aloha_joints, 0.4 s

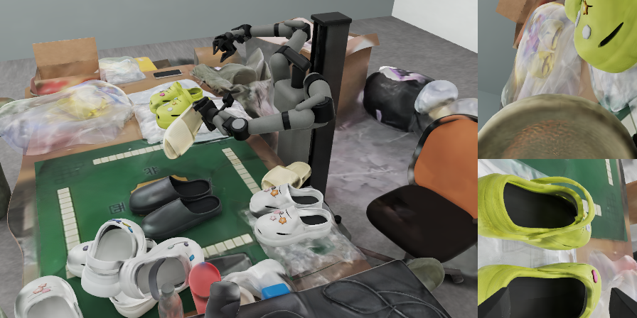R joints -79 137 -72 -113 51 -60 -62, 228 -349 275, 64 63 -44, 61 -7 79, 50. L joints -89 65 -80 -98 26 -46 -20, 437 61 231, 29 -93 -21, -46 5 -89, 76. Camera 798 1497 1013, -28 -78 -56, -94 34 0
[-1.551, 1.141, -1.403, -1.707, 0.459, -0.806, -0.341, 0.84, -1.371, 2.385, -1.255, -1.976, 0.891, -1.054, -1.074, 0.56]

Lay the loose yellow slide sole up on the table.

[-1.480, 1.078, -1.354, -1.654, 0.403, -0.836, -0.193, 0.39, -1.385, 2.275, -1.269, -2.039, 0.787, -1.082, -0.883, 0.56]
